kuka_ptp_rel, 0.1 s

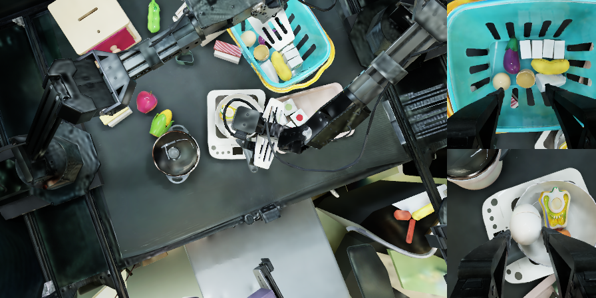R joints 25 16 16 -47 46 94, -101 -4 91, 34 51 -79, 81 -59 -4, 35. L joints 8 44 -49 2 75 -6, 92 -142 158, 8 -34 -94, -98 -22 -1, 49. Camera -175 61 859, 7 -1 -100, -36 -93 -1

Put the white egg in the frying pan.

R: PTP_REL {A1 0.00, A2 -0.02, A3 -0.02, A4 0.03, A5 0.13, A6 -0.06}
R: GRIP(0.0)
L: PTP_REL {A1 -0.05, A2 -0.56, A3 -0.29, A4 0.18, A5 0.24, A6 -0.07}
L: GRIP(49.4)
